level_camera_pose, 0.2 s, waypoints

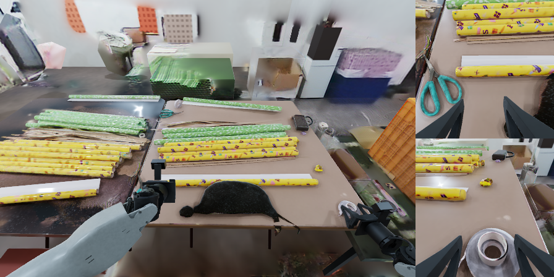R 544 661 372, -9 26 96, 100 0 10, 64. L -158 566 406, 0 65 76, 100 0 1, 48. Base. Camera 694, 0 65 76, 100 1 0
R636665343491526596600500510064 L461642351500565576600500501048 B500500500

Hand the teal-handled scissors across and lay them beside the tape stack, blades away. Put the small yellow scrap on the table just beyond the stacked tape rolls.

R636660342491527596600500509064 L460640353497564577600500504049
